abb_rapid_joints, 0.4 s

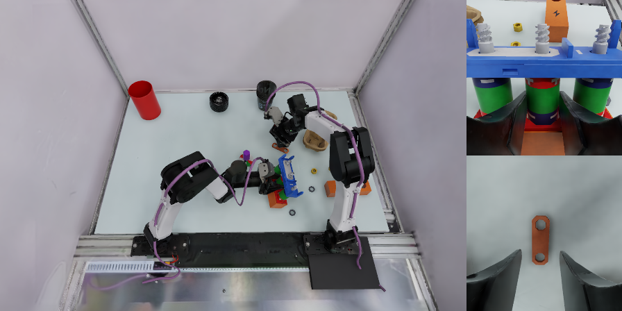R joints 14 116 84 -36 -20 -41, 421 -161 59, 26 42 -87, 86 -51 1, 46. L joints -54 122 44 72 31 2, 223 -135 77, 10 -99 -8, -99 -10 1, 36. Camera -183 30 969, 51 1 -86, 0 -100 -2
T_ROB_R: MoveAbsJ [13.8,116.3,84.4,-36.0,-20.3,-41.1], vmax, fine, tool0;
T_ROB_R: g_MoveTo 46.0;
T_ROB_L: MoveAbsJ [-53.7,122.4,44.4,72.1,31.2,2.0], vmax, fine, tool0;
T_ROB_L: g_MoveTo 35.7;

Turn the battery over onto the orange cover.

T_ROB_R: g_MoveTo 46.1;
T_ROB_L: MoveAbsJ [-55.2,124.8,46.2,74.2,30.6,1.7], vmax, fine, tool0;
T_ROB_L: g_MoveTo 19.8;
